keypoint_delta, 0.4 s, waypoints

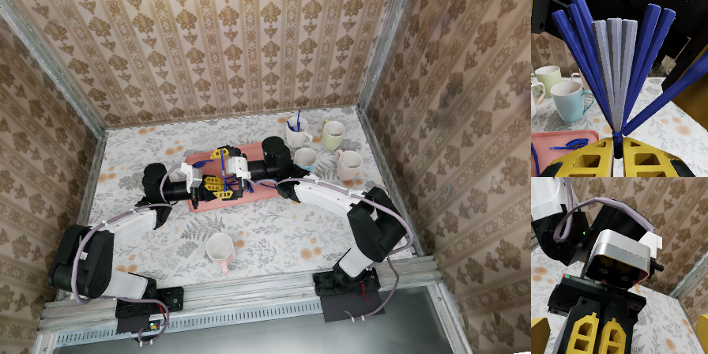R -150 680 441, -99 8 -6, -9 -45 89, 92. L -143 743 442, 99 5 14, 14 0 -99, 3. Camera 961, -2 84 54, 100 2 0

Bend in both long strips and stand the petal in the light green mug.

R507457503516516478505588508 L500500500499500504501500496
